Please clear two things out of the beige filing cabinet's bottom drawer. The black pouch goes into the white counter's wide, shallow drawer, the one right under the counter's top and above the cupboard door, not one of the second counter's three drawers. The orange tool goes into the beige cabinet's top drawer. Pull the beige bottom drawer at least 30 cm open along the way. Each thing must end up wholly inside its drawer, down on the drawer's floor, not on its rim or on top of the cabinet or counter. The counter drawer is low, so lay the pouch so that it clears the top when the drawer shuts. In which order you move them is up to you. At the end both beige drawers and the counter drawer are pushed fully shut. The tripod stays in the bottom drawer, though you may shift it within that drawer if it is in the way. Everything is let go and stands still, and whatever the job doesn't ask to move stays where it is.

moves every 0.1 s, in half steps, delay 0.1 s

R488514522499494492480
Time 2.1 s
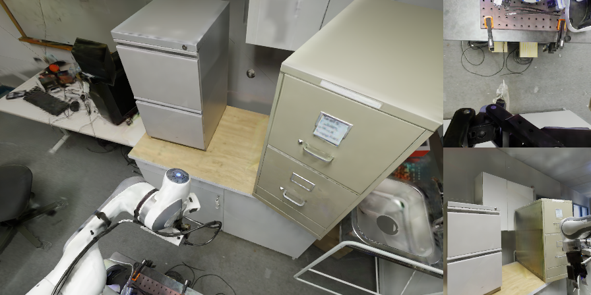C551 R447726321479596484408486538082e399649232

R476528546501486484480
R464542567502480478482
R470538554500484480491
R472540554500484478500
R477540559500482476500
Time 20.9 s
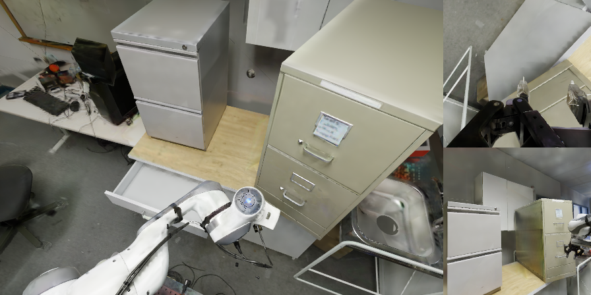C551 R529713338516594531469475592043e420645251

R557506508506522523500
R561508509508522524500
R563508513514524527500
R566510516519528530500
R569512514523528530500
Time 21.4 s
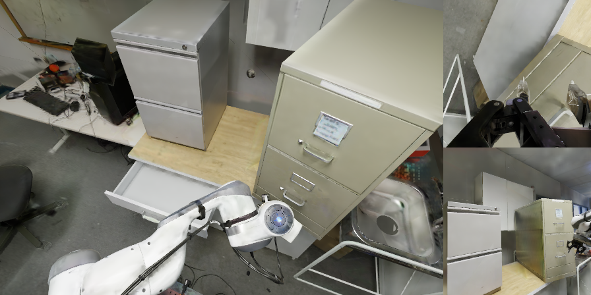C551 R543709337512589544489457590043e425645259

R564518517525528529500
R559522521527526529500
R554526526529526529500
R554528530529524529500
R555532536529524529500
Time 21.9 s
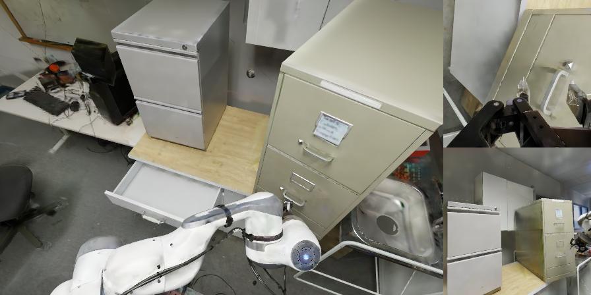C551 R557706336513577563513436576043e432647268

R555536544531524530500
R554552562527520529500
R551564578526516527500
R540570582518510523500
R526574586511504520500
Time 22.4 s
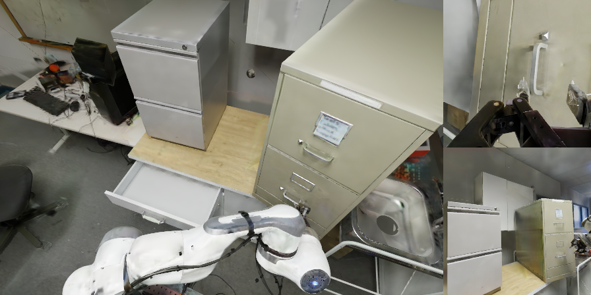C551 R569708340518561577533422554043e439651275

R512572581503498517500
R505564576500496512500
R500558569498494510500
R500552561496496510500
R499550553496496510500
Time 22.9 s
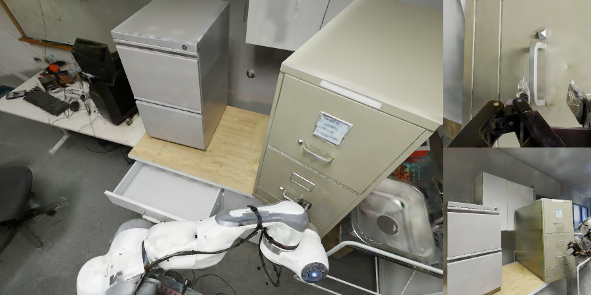C551 R572714349518558579537421549043e444654281

R498548548496496510500
R498548548496496510500
R498548548496496510500
R496548548496496510500
R496548546496496510500
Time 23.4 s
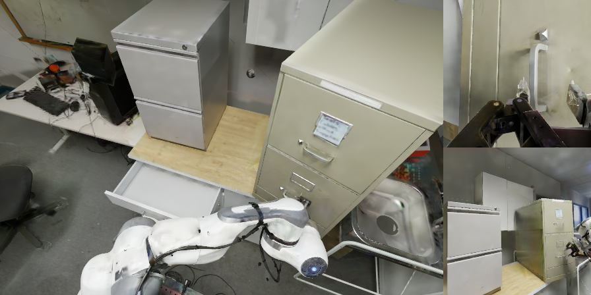C551 R573716352517558579537421550043e446656283

R495544542498498510500
R493542537498498510500
R492538533496496510500
R490538533496496510500
R490536533496496510500
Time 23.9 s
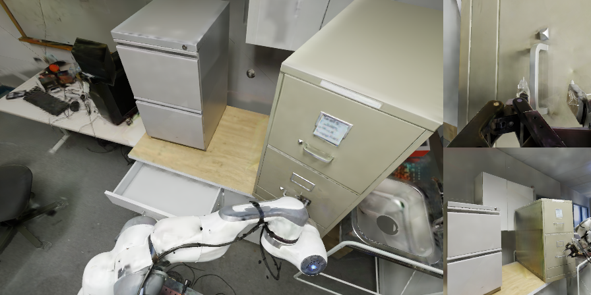C551 R574717353517558579537421549043e447657285

R491534529497496508500
R495524519499498508500
R496512510
hold
R496492497
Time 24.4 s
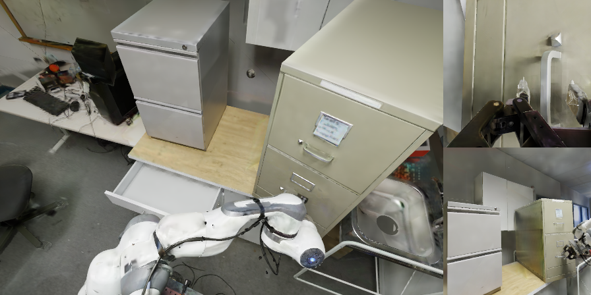C551 R573723358515560578539424552043e448659287

R494490497
R494492499
R492496499
R494498501
R494498501
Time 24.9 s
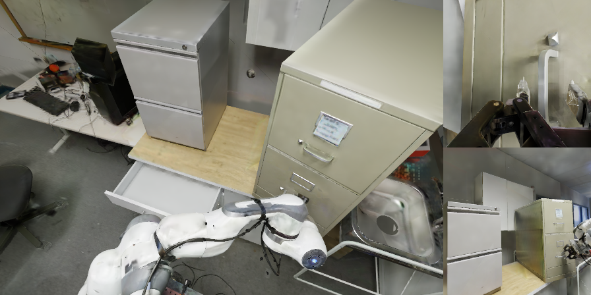C551 R573722357514560579540424551043e449659287

R494498499
R494498499
R494498499
R494502501500500500460
R493508505500500500460
R493510505500500500461
R493510505500500500469
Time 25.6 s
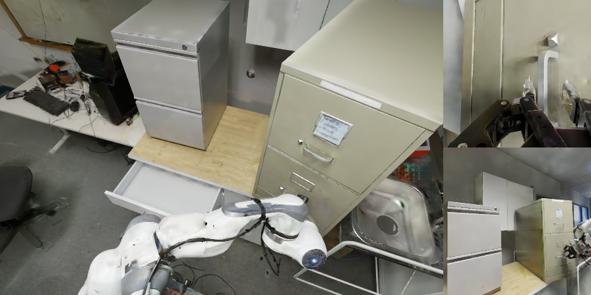C551 R573722358514560579540424551027e449659287

R495508503500500500478
R497500506500500498487
R489498494500500498488
R479498482500500498488
R461498459500500498488
R442500435
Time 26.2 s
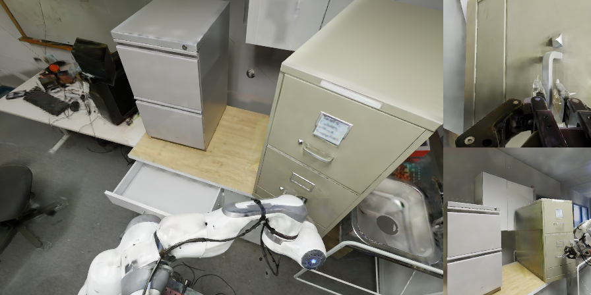C551 R573723357513560579540424551012e448659286

R441500433
R427500416
R419500405
R413500395
R424498412
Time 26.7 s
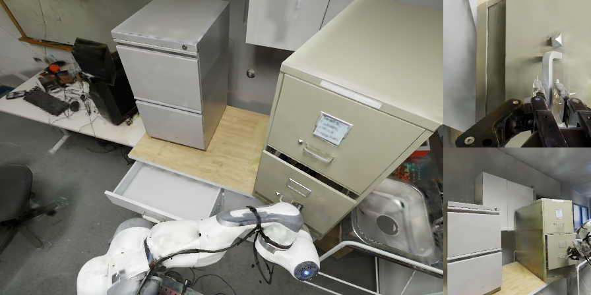C551 R567723350515559579540423550012e443654281

R422498409
R421498405
R416498400
R428498414
R424498410
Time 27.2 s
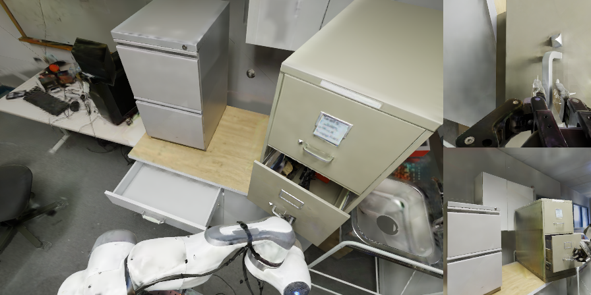C551 R557723338514559579540424550012e435649270

R423498407
R418498400
R429498417
R426498412
R423498407
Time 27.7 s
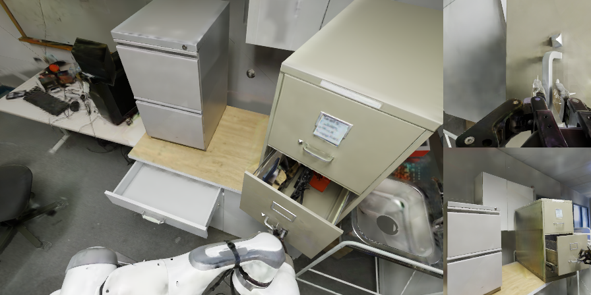C551 R548723326514560579541424550012e427645258

R418498402
R429498417
R426498412
R424498410
R421498405
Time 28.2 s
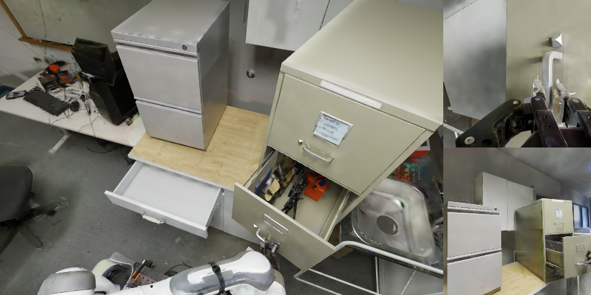C551 R539723314514560579540424551012e418645247

R433498419
R430498415
R426498412
R421498405
R433498419
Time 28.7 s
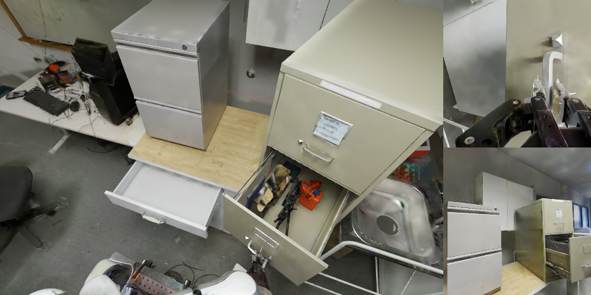C551 R530723303514559579539423550012e408646238

R428498414
R426496410
R422496403
R431496417
R428496412
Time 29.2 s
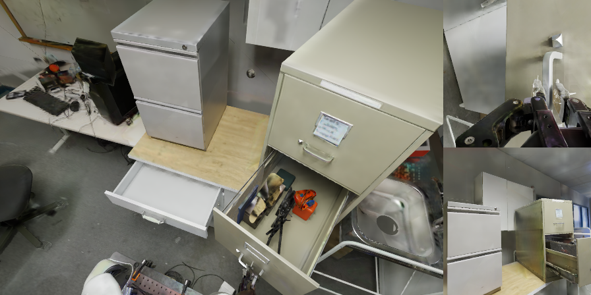C551 R521723291514559579539423550012e397649231

R426496410
R421496405
R433496419
R430496415
R426496410
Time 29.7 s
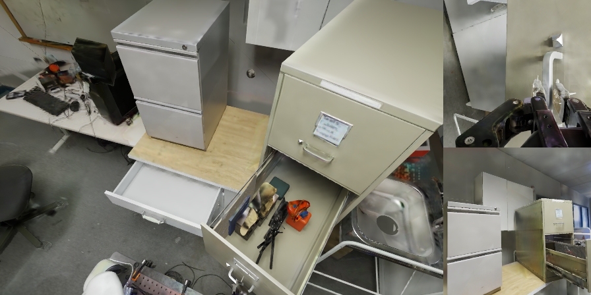C551 R512723280514559579539423551012e387653229

R423496407
R431496417
R435496422
R441496429
R446496436
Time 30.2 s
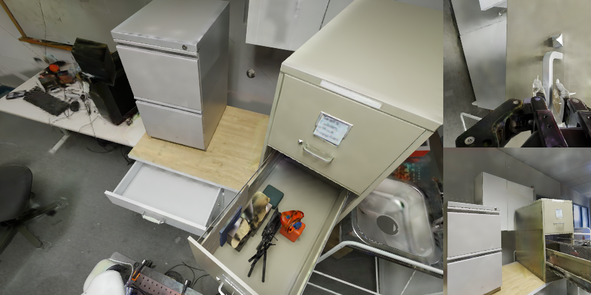C551 R504723269514560579539423551012e378656228

R451496441
R455496445
R458496450
R460496452
R461496455
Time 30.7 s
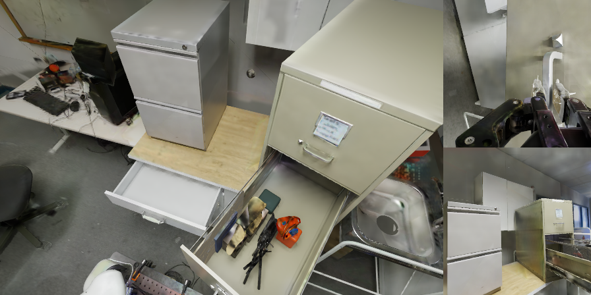C551 R499723263514560579539423551012e374658229

R461496455
R461496455
R464496459
R468496462
R471496467
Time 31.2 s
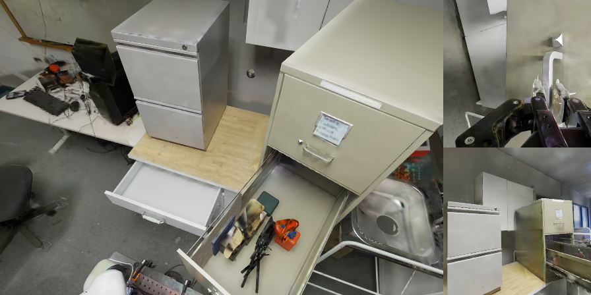C551 R497723261515560579539423551012e372659229

R473496469
R473496469
R473496469
R473496469
R473496469
R473496469
R473496469
R473496469
R473496469
R473496469
R473496469
R500500500
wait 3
R495480473500500500540
R491460448500500500540
R479426425491504494540
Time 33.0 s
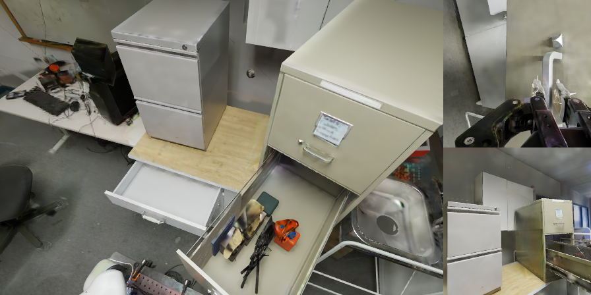C551 R497723260514559579539423550018e371659229

R472400406478510486540
R465396421465518480536
R461400444457522476528
R458412470454524474520
R460426485452524473512
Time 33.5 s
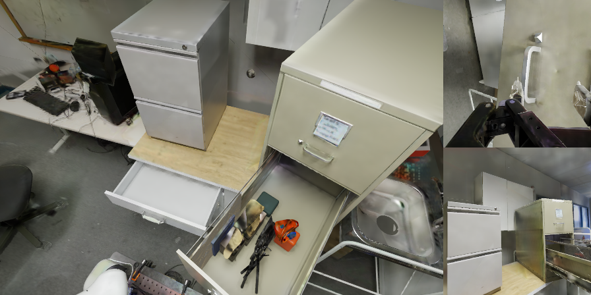C551 R493705251525567570533426559059e361665235

R463436491450526471500
R469442493451528469500
R475444492451528469500
R477442490451528467500
R483440493451526469500
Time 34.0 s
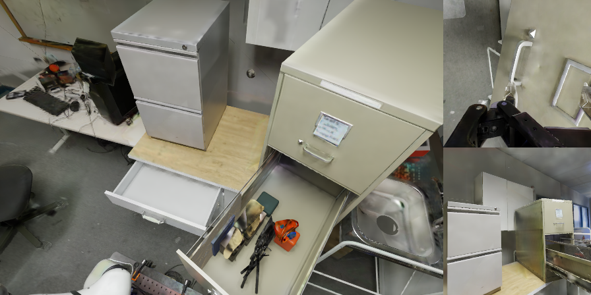C551 R485691253543578545529441575067e345676247

R487438496448526471500
R492434501446524474500
R497432506443522478500
R506430511442520486500
R512424514441518492500
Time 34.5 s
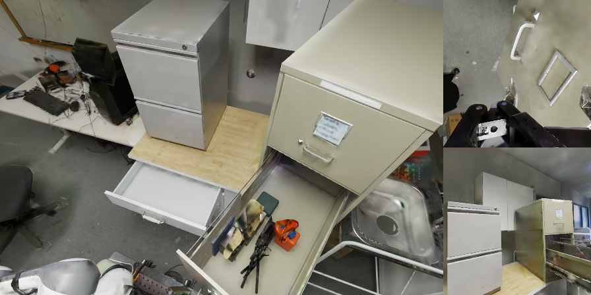C551 R480679257558580515529462588067e338685258

R523422520441514500500
R528422525440512506500
R537428531442510518500
R545432534445510525500
R552436538448508531500
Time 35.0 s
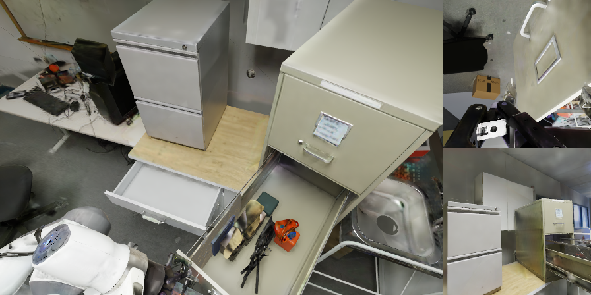C551 R480668266560578483533495594067e341681266

R558438539449508536500
R564440542452506540500
R565442544454504543500
R569444547456502545500
R571446547458500545500
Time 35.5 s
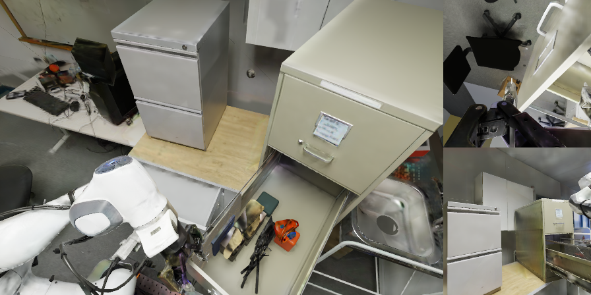C551 R486661276543579457533531589067e357665275

R577448550461496548500
R580452551465492549500
R584458551471486550500
R589462550477480551500
R593472547485474550500
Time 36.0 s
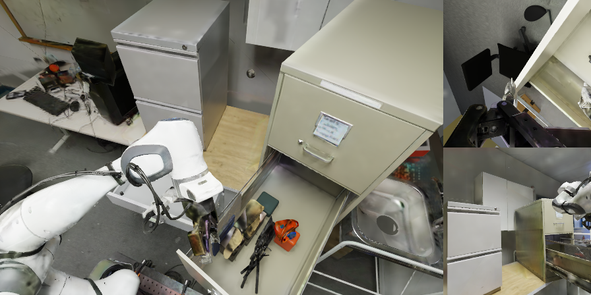C551 R494656287523575438518560578067e382652281

R594480545495470552500
R593490537506466550500
R592498530514462547500
R590504520523460543500
R585510515528460539500
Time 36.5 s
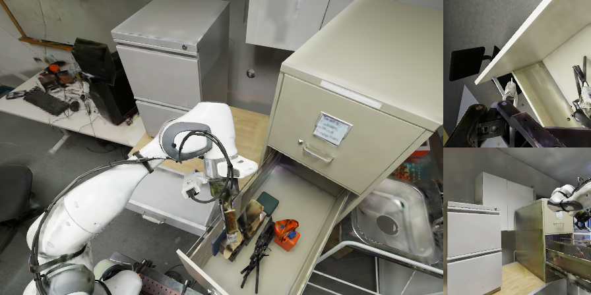C551 R506656297514576436484565574067e409646278

R578516509532460538500
R572520508533460534500
R566526507535460533500
R559530510539460531500
R562532507542460528500
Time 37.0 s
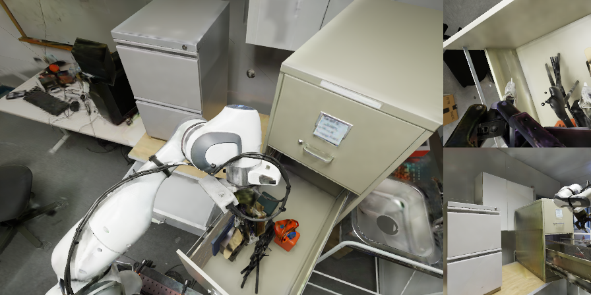C551 R516661300508587452453546576067e424646272

R565530501545460524500
R564530495543464522500
R560526492538468517500
R554522493534474512500
R546512494525482506500
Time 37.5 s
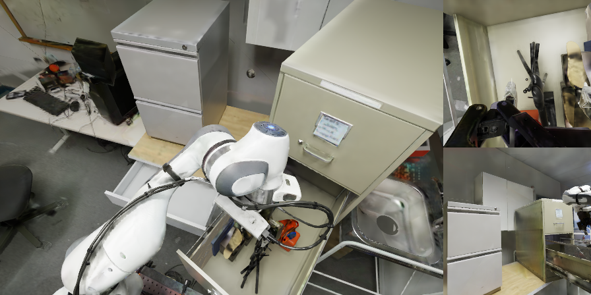C551 R522668302500597474431518570067e430646269

R540508493522486504500
R538508492520486501500
R540508493520486501500
R541510489520486503500
R541514487520488503500
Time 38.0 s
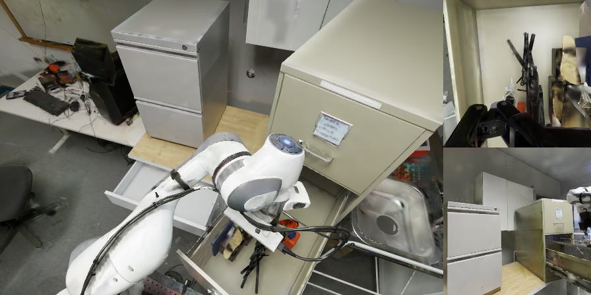C551 R524670302496599484424507565067e432647267

R541512489520490503500
R539506488516492501500
R535502488513496498500
R532498489509498495500
R530496489509498495500
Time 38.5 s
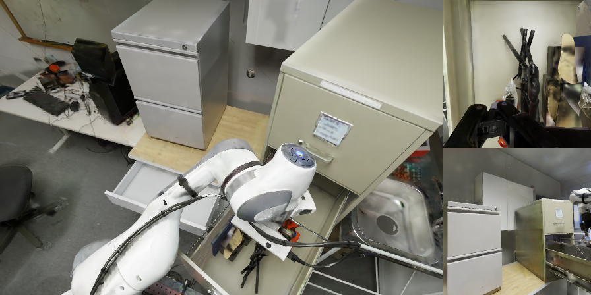C551 R526672302492599489421500562067e434647265

R528494489507498495500
R528494489507498495500
R524496490507500495500
R517500493507500497500
R509500495
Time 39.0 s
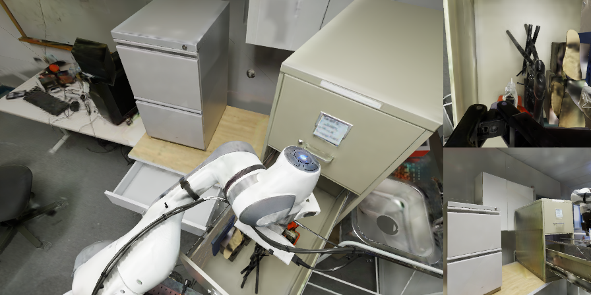C551 R529672301494600492421500561067e435648265

hold
hold
R497500504
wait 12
R496524501
R493548505496502499500
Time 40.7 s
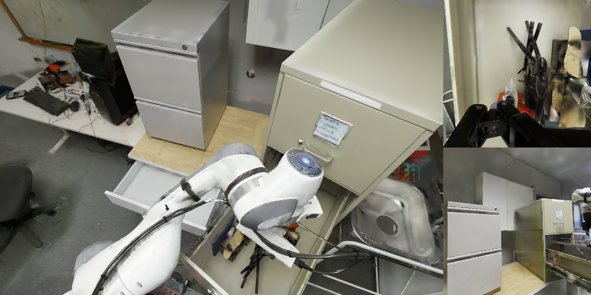C551 R530672301495600494420500561067e434647264

R493566503
R491570492
R492556486
R493548483
R495540485
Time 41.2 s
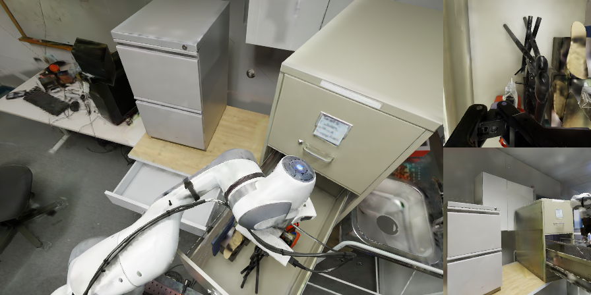C551 R530681304494600493421500561067e429646267

R494534487
R494524489
R495520491
R495520491
R497520493
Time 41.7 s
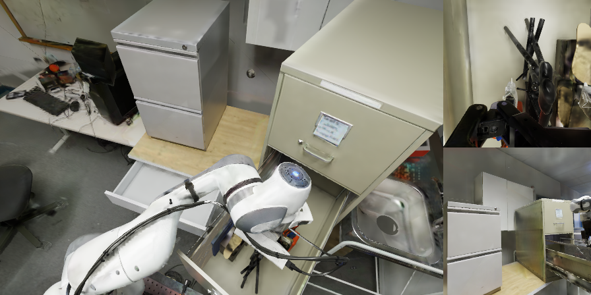C551 R529687303495600492421501562067e426646268

R497522493
R497522493
R497516495
R495510495
R497504495
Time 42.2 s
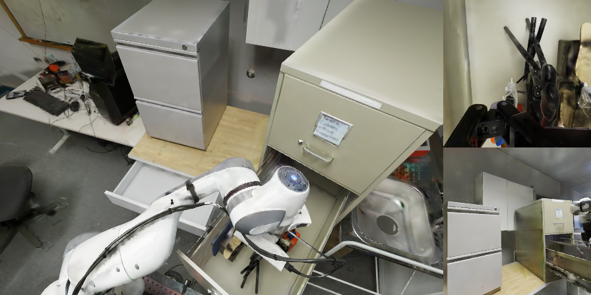C551 R529690302495600492422501562067e424645269

R497502495
R497502495
R496502497
R496502497
hold
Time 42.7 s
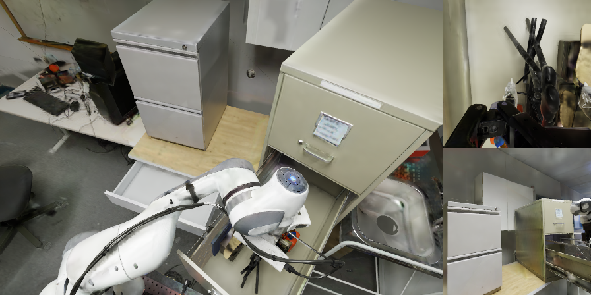C551 R529690302495600492421501562067e424645269

hold
hold
hold
hold
hold
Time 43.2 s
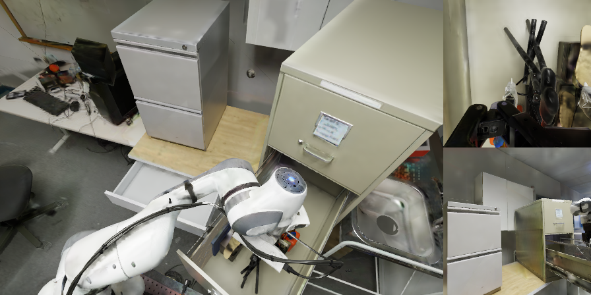C551 R529690302495600492421501561067e423645270

hold
R502500500502500500460
R502500500502500500460
R502500500500500500460
R502500500500500500460
R502500502500500500460
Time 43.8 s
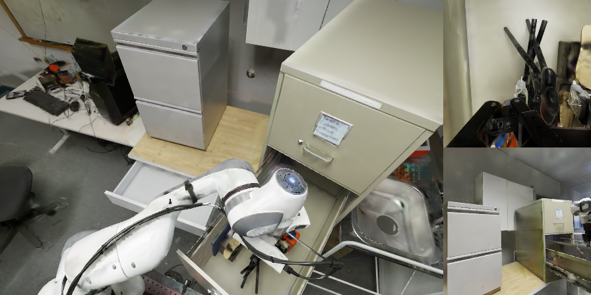C551 R529690302495600493421501561042e423645270

R502500502500500500463
R502500502500500500469
R502500502500500500469
R502500502500500500469
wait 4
R503488496500506500490
R504478490500514500490
R506476477500530500490
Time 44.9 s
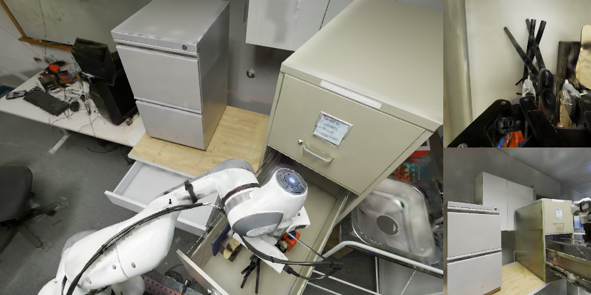C551 R529690302495600493421501562032e423645270

R509476463500542500490
R508480453500552502490
R505484450499556504490
R502484452501556504490
R500484453501558504490
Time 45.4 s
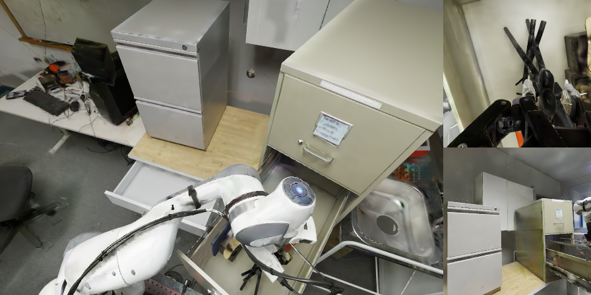C551 R532689296495600494440502580032e424645268

R498484455501558504490
R495484457501558506490
R491484472503542507490
R490486474503538507490
R490486478503536505490
